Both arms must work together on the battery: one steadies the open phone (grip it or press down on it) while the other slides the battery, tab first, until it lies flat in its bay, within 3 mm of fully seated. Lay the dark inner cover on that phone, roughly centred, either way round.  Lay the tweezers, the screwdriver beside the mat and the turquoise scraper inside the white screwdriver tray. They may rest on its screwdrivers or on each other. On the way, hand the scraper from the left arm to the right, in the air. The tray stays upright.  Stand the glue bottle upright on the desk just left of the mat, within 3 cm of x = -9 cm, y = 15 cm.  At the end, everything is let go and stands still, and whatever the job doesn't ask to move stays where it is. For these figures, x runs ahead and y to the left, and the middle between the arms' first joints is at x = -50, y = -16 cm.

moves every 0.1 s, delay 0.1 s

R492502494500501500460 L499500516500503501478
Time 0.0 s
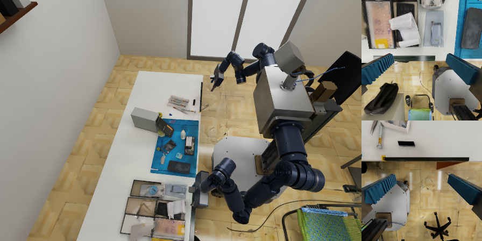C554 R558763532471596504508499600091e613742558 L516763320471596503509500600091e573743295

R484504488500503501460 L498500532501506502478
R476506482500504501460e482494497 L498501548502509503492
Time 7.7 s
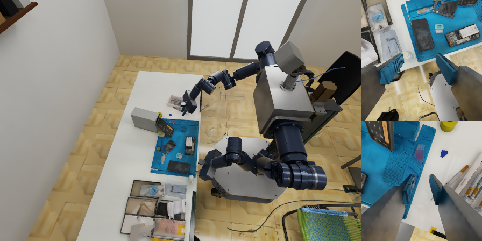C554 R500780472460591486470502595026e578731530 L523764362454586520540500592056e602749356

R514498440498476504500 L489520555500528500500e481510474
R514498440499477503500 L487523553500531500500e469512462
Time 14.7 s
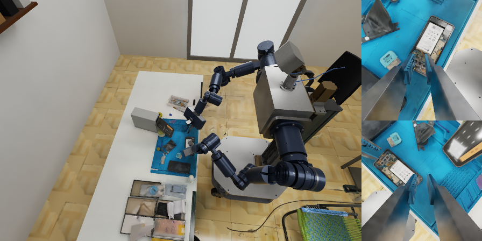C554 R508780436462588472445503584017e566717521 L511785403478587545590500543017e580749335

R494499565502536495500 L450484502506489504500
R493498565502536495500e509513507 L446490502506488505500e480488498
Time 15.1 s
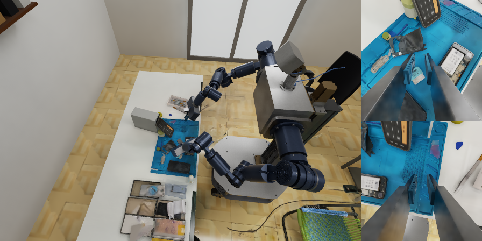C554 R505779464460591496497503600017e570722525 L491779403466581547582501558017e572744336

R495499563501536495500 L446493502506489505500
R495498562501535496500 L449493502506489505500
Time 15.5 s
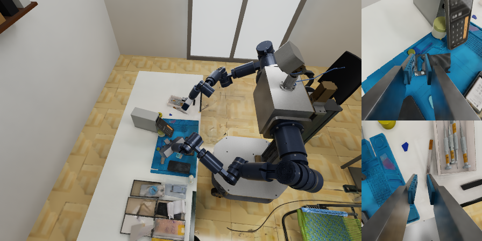C554 R503780489469594516547501588017e571723527 L470778404453575547571500570017e566739338

R499515508500504500500e507511494 L495515500e496500493
R501512501 L498510500e498501492
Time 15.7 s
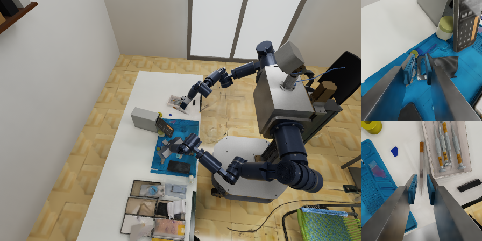C554 R502783493471594518552500585017e572725527 L468781404453575546570500571017e565738338

R500506500 L499505499
hold
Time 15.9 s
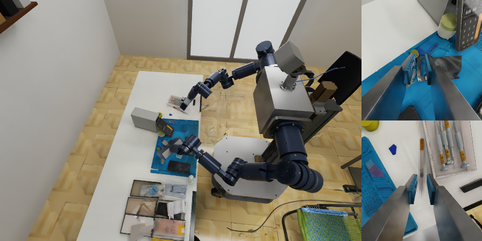C554 R502785492470594518552500585017e573726527 L467782404452575546570500571017e565738337

hold
hold
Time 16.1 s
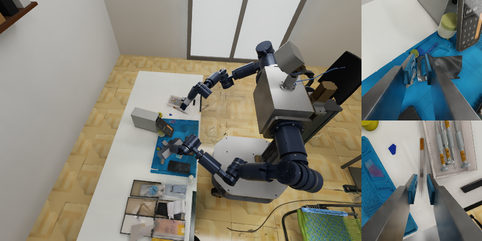C554 R502785492470594518552500585017e573726526 L467783404452575546570500572017e565738336

R496510502500500499509 L500505499500499500500
R493521503500501500509 L500511497500498500500
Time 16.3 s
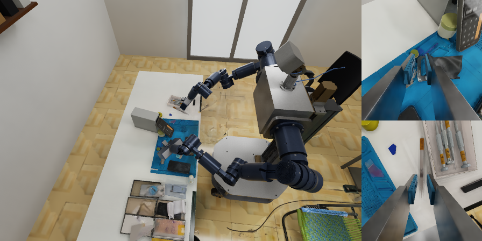C554 R502786493471594518552500585020e573726526 L467783404452574547570500572017e565739336

R495521502 L500515497
R499518500 L500516498
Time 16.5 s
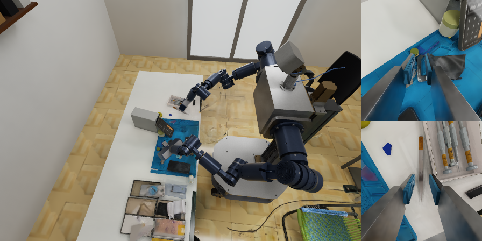C554 R500790494471594518553500585025e574727526 L467785404452574546569500572017e565739336

R500513500 L500513499
R500510500 L500510500
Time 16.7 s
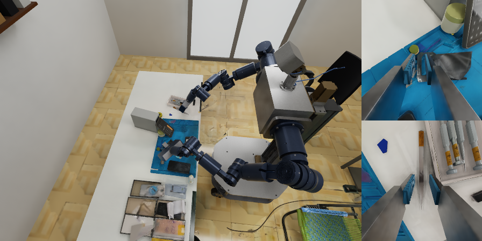C554 R500794494471594518553500585025e574728525 L467788403451574546569500573017e566740336

R500507500 L500507500
R500504500 L500505500
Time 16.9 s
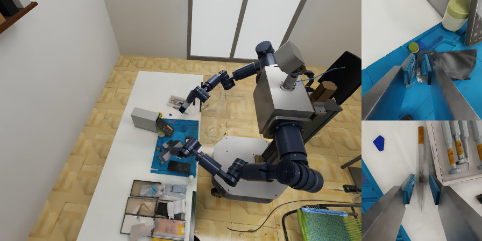C554 R500796494471594518553500585025e575728525 L467790403451574546569500573017e566740336

L500503500
hold
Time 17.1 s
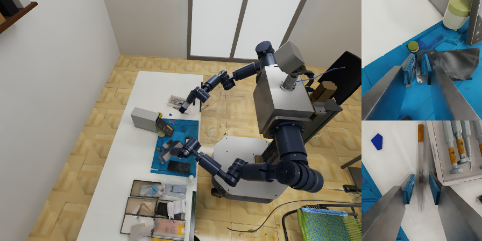C554 R500796494471594518553500585025e575728525 L467791403451574546569500573017e566740336

hold
hold
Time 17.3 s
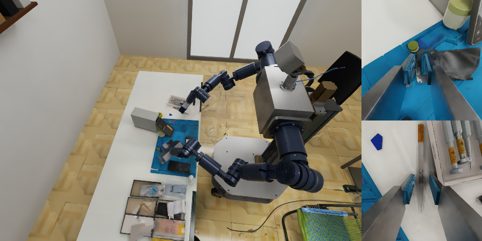C554 R500796494471594518553500585025e575728525 L467791403451574546569500573017e566740336

L499501499500500500492
L499502499500500500492
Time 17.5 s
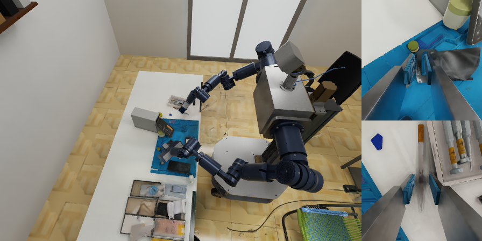C554 R500796494471594518553500585025e575728525 L467791403451574546569500573014e566740336

hold
L500501500
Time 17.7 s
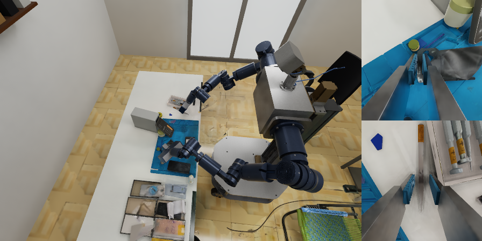C554 R500796494471594518553500585025e575728525 L467792403451574546569500573009e566740336

L500502500
L500502500
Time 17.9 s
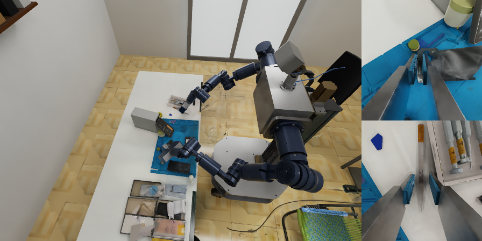C554 R500796494471594518553500585025e575728525 L467792403451574546569500573009e566740336

L500502500
L499502499
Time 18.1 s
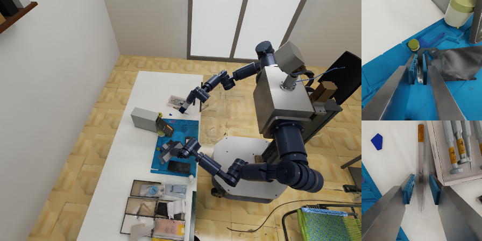C554 R500796494471594518553500585025e575729525 L467792403451574546569500573009e566740336

L499502500
L500502500
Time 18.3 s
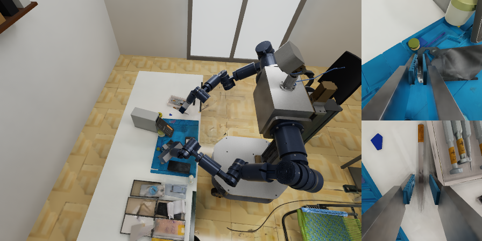C554 R500796494471594518553500585025e575729525 L467793403451575546569500573009e566740336

L500502500
hold
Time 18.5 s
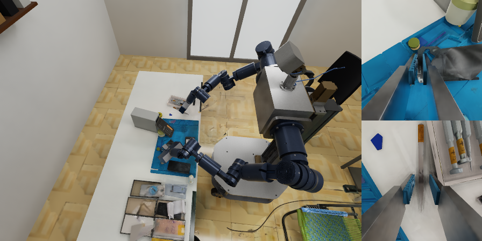C554 R500796494471594518553500585025e575729525 L466793403451574546569500573009e566740336

hold
L500500500
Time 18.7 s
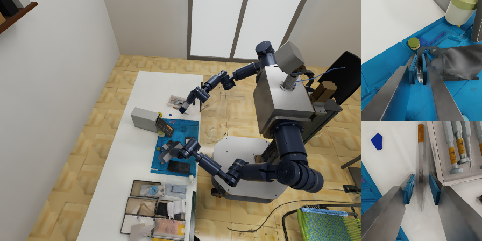C554 R500796494471594518553500585025e575729525 L466793403451574546569500573008e566740336

hold
hold
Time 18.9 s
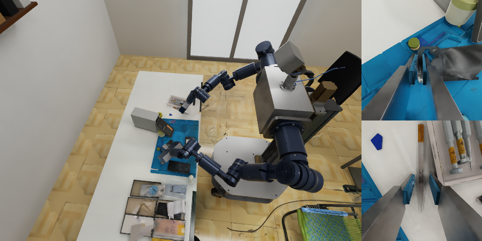C554 R500796494471594518553500585025e575729525 L467793403451574546569500573008e566740336

hold
L500501500
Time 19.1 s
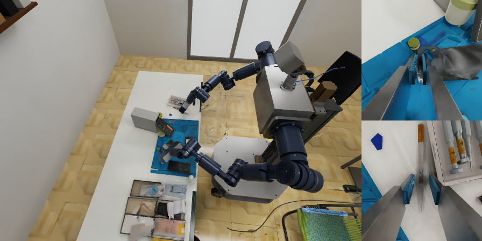C554 R500796494471594518553500585025e575729525 L467793403451574546569500573008e566740336

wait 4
R500501500
hold
R500501500
R501502500
R500502500
R500500500
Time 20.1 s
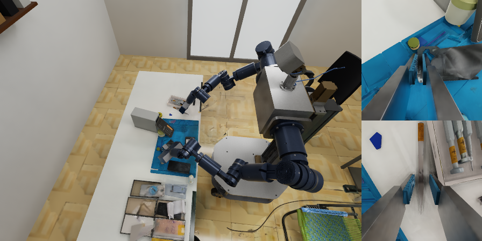C554 R500797494471594518553500585026e575729525 L467793403451574546569500573008e566740336

hold
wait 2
R500501500500500500474 L500500500500500500491
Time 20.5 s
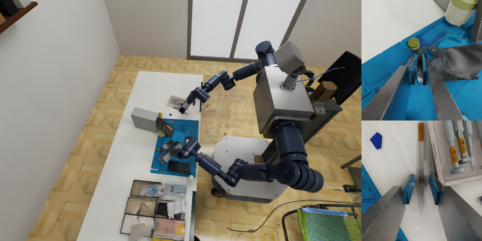C554 R500797494471594518553500585026e575729525 L467793403451574546569500573008e566740336

R500500500500500500474 L500500500500500500491
R500499500500500500490 L505484500
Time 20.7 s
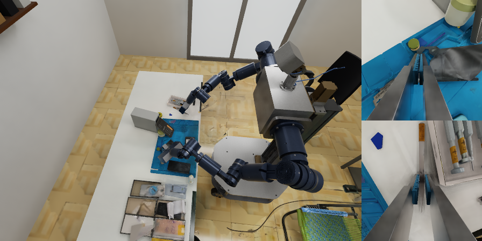C554 R500797494470594518553500585009e575729525 L466793403451574546569500573002e566740336

R501498500500500500492 L509467500500499500500
R500483500500500500492 L533475499501487500500
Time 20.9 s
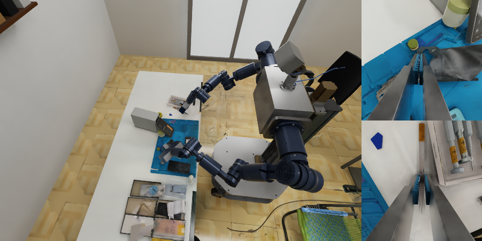C554 R500796493470594518553500585009e575729525 L468789402451575546568500573002e568741336

R500470501500500500492 L556489498501475500498
R495469517500490500492 L568500498500473499498e572528523
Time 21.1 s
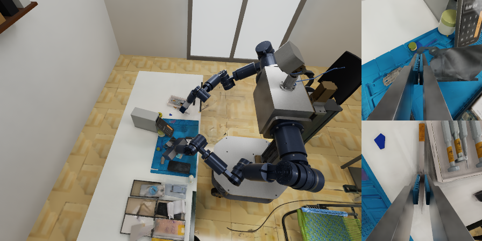C554 R501793493471594518553500585009e574728526 L476784402445574539558499582002e577746340

R492474533500480500492 L568501498501474499498e563518515
R489485548500473500492 L565503497500475499498
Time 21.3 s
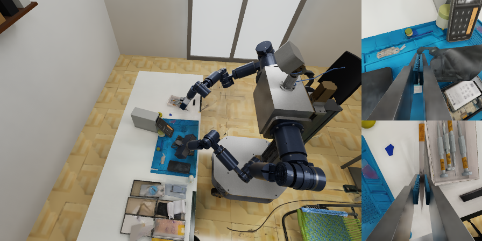C554 R500786498469594515543500590009e574726532 L490783402439574528540498592002e592751345

R487494554500469500492 L562503498500475499498
R491508542500478500492e517501533 L539512499500485500498e525505498
